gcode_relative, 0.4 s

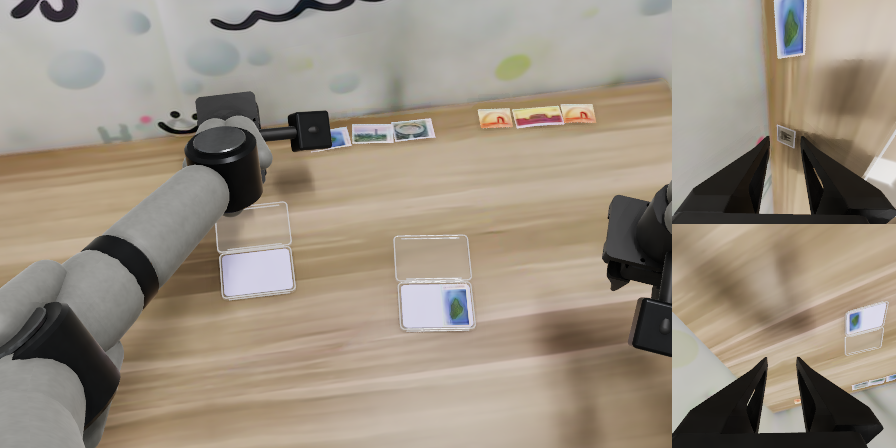R 342 -267 121, 1 0 -100, 40 92 0, 35. L 627 105 25, 53 -1 -85, -85 -1 -53, 38. Camera 25 66 830, 51 -7 -86, -14 -99 0

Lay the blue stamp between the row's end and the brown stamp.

T1 G91 G1 X0.0 Y0.0 Z0.0 A0.0 B0.0 C0.0 S34.9
T2 G91 G1 X-24.5 Y-13.9 Z40.6 A0.1 B0.1 C0.1 S37.7
